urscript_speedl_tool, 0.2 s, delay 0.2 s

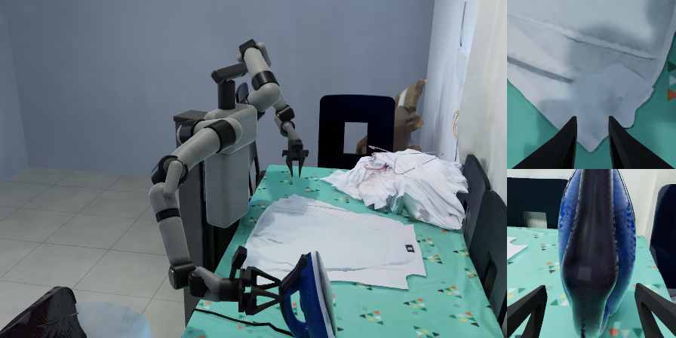R 55 737 1161, 100 1 -1, -1 -3 -100, 73. L 166 767 2039, 1 83 -55, -100 0 -1, 26. Base. Camera 880, 0 34 94, 100 0 0

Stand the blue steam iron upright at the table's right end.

speedl(in_tool([0.057, 0.013, -0.089, 0.00, -0.02, -0.02]), a=5) # right
rq_move(43) # right
speedl(in_tool([0.000, 0.000, 0.000, 0.00, 0.00, 0.00]), a=5) # left
rq_move(179) # left
set_base([0.000, 0.000, 0.00])
